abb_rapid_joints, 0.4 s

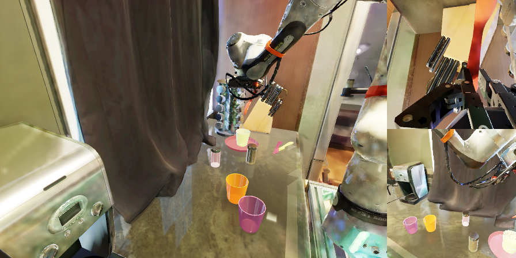R joints -28 2 -14 -121 -56 131 97, 377 -506 303, -21 -68 -70, 97 -25 -4, 16. Camera 235 544 502, 40 -83 -38, -90 -43 -1
MoveAbsJ [-28.1,2.0,-14.0,-121.1,-56.3,130.8,97.4], vmax, fine, tool0;
g_MoveTo 16.3;

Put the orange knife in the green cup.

MoveAbsJ [-21.7,10.4,-10.6,-123.9,-77.0,117.2,129.2], vmax, fine, tool0;
g_MoveTo 0.0;
